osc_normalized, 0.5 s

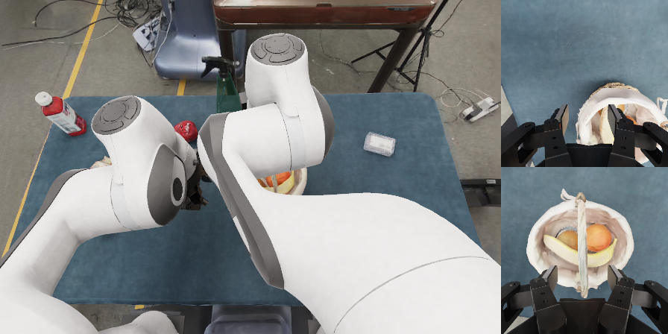R 418 -55 259, 0 0 -100, 26 -97 0, 60. L 346 98 230, 2 -17 -99, 100 -9 3, 47. Camera 138 -35 852, 39 4 -92, 2 -100 -3

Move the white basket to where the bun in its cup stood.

[0.007, 0.011, -0.035, 0.007, 0.007, -0.003, -0.39, 0.002, 0.001, 0.001, 0.000, 0.000, 0.000, -0.10]
